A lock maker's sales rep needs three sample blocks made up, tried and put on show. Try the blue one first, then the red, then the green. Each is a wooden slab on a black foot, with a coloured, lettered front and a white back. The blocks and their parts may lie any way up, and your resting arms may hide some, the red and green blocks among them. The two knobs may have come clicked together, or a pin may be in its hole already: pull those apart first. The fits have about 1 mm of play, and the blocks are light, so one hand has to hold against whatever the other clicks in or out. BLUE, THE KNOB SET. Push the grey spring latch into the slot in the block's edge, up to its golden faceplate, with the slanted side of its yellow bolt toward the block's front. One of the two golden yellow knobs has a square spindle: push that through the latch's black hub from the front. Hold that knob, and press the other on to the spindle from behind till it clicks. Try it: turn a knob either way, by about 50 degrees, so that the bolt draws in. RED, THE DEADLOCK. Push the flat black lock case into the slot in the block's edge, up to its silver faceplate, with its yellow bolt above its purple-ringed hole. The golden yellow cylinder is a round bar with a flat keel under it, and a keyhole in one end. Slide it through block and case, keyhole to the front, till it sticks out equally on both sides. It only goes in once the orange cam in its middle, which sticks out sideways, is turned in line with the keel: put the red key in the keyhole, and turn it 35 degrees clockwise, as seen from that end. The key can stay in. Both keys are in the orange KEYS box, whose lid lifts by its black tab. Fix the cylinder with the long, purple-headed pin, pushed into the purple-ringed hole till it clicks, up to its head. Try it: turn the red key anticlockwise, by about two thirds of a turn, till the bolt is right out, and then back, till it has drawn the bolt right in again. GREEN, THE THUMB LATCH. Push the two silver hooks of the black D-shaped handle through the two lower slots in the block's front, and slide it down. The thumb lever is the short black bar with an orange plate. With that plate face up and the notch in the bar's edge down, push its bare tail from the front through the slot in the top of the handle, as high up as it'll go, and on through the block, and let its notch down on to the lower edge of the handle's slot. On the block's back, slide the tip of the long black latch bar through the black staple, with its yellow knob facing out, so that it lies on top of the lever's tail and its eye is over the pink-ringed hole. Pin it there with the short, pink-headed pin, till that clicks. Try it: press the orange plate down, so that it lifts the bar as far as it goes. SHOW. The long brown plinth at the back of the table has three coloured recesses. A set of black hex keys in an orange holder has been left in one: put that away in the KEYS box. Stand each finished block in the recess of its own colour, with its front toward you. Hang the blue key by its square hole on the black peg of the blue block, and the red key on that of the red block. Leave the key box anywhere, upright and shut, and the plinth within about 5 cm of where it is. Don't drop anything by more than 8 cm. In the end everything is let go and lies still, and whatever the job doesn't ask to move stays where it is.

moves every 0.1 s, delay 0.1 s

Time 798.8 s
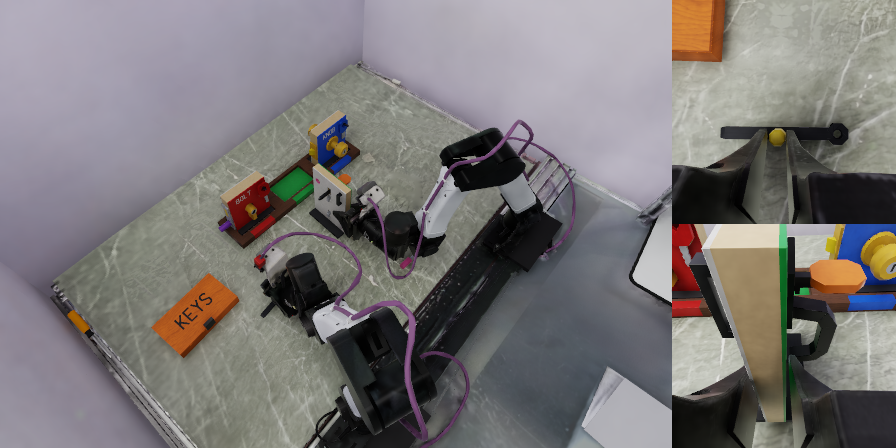C557 R502716402430501571571499570022 L465728348434559547559502581015

R501499500500500500481 L501500499500499500489
R501499500500500500481 L501501499500499500488
R501499500500500500481 L500501499500499500488
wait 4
L500498499
L500495499
L500487499500499499490
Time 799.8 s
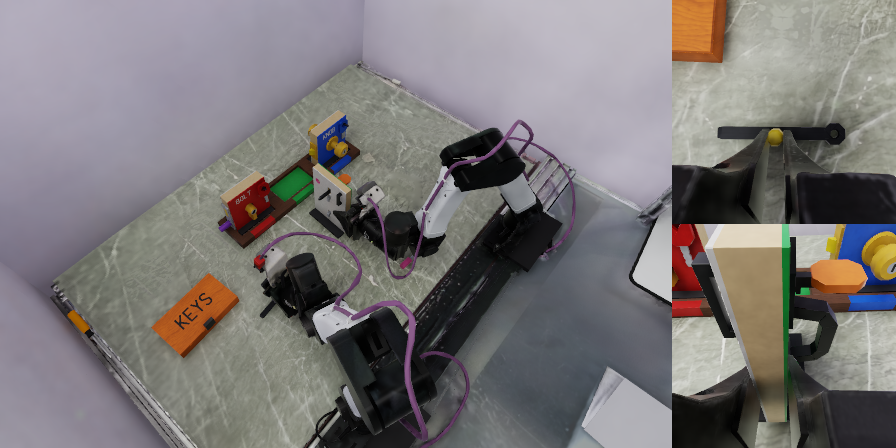C557 R502716402430501571571499570020 L465728348434559546558501581013

L500478500500499497490
L500475504502497492490
L499472511505495488490
L500478514508493482490
L503486512508492478490
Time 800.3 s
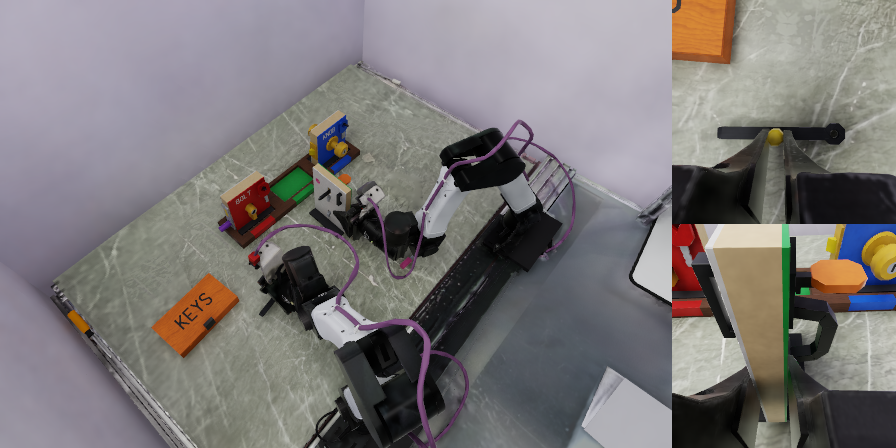C557 R502716402430501571571499570020 L464723348435562544554497584013

L506491511509491475490
L508492512509490474490
L510492512509490473490
L510490512509489474490
L509488511509488474490
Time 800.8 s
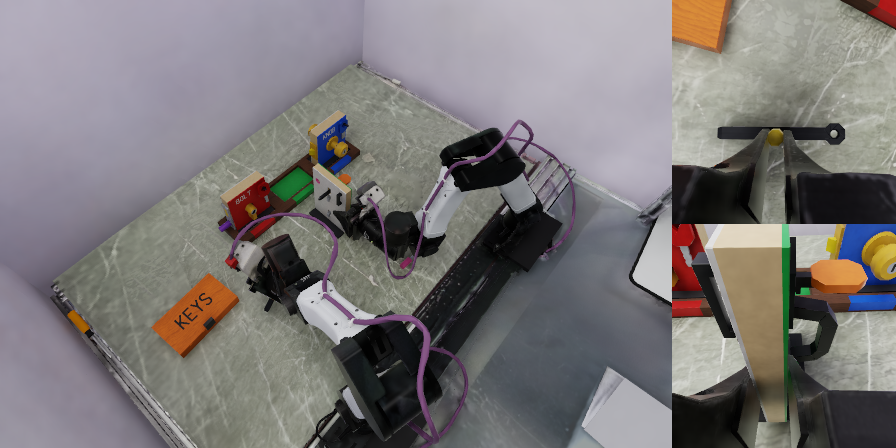C557 R502716402430501571571499570020 L464721350446574541538478590013

L509487511508488474490
L509485510508487474490
L510484509508487474490
L510483508508486474490
L510482507508486474490
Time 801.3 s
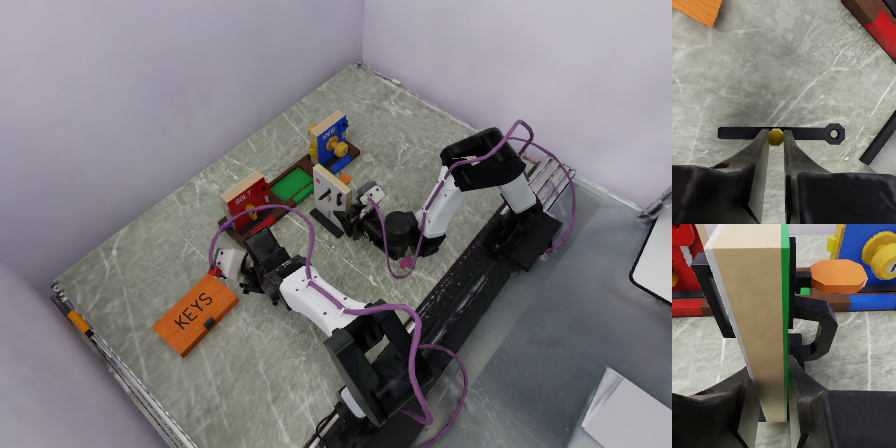C557 R502716401430501571571499570020 L465718352460583538514464592013

L510481507507486474490
L510479507507485474490
L510478506507485474490
L510477506506485474490
R499497500 L510477505506484474490
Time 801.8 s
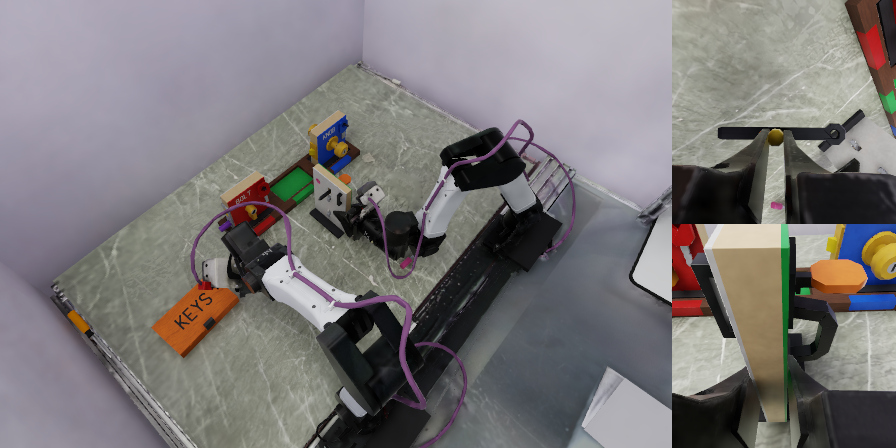C557 R502716401430501571571499570020 L466714354475589537485458590013

R500495500 L511476505506484474490
R499483499 L511475504506484474490
R498472497 L511474504505484474490
R491464489500499503490 L509472504505484474490
R483457481498498507490 L510472504505483474490
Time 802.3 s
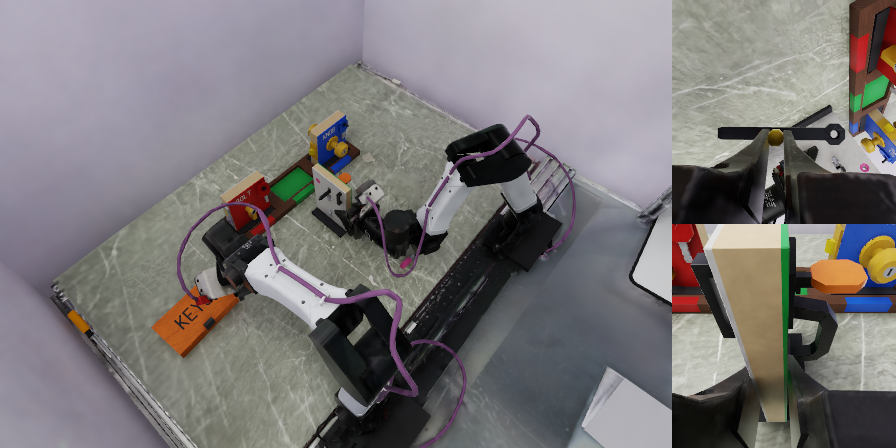C557 R502714402430503571571495571020 L466708354489592537456462581013

R473463471497496510490 L510473503504484475490
R466470461497495512490 L510473502504485476490
R468475463496496513490 L510476502504488479490
R468486462496496512490 L509475502504488479490
R470497462497497510490 L509474502504487478490
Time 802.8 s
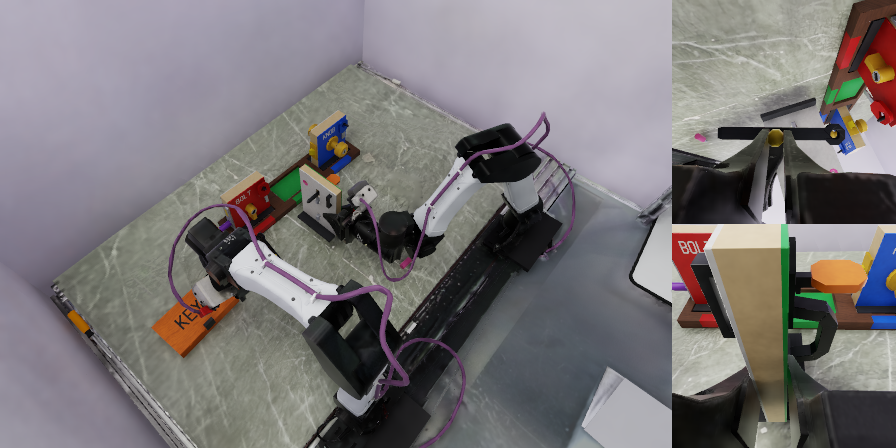C557 R494705391425501566566499575020 L466702355502592539434472570013

R475498468497498510490 L508475503504489481490
R475496464496497511490 L508474503504488480490
R475492462495497513490 L509474502503488479490
R478488469494498513490 L508476502503490482490
R480490466494497513490 L508479502503492485490
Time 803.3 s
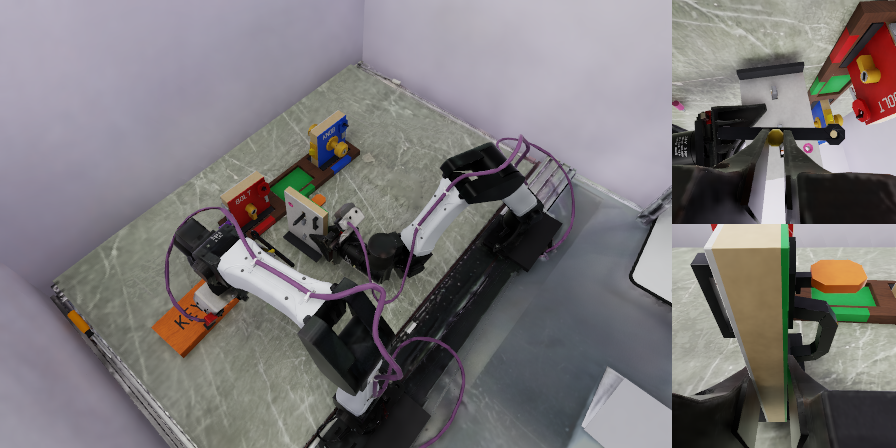C557 R486709379422499562562501578020 L466697355511591541420484558013

R484492467494496512490 L510482501503494487490
R483492468494497512490 L509482502504496489490
R485493468494496512490 L507483503504497491490
R488492471494495511490 L506485503504498492490
R490490475494496511490 L507486503504499493490
